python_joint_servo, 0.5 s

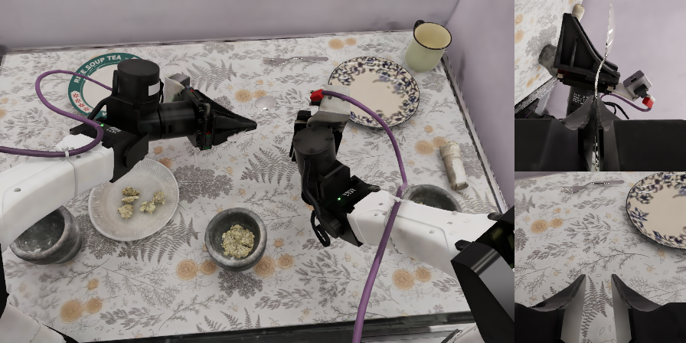R joints 38 98 49 30 38 16, 417 -104 122, 96 -3 -26, -5 -100 -6, 27. L joints -21 98 63 8 41 -92, 372 14 203, 39 -85 -34, 45 -14 88, 2. Camera -11 -11 746, 47 1 -88, 2 -100 0
right.servo_j([0.658, 1.717, 0.850, 0.524, 0.662, 0.285])
right.gripper.move(0.027)
left.servo_j([-0.369, 1.710, 1.105, 0.133, 0.721, -1.610])
left.gripper.move(0.002)

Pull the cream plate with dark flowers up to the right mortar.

right.servo_j([0.531, 1.749, 0.995, 0.242, 0.542, -0.319])
right.gripper.move(0.031)
left.servo_j([-0.367, 1.729, 1.116, 0.114, 0.738, -1.600])
left.gripper.move(0.000)
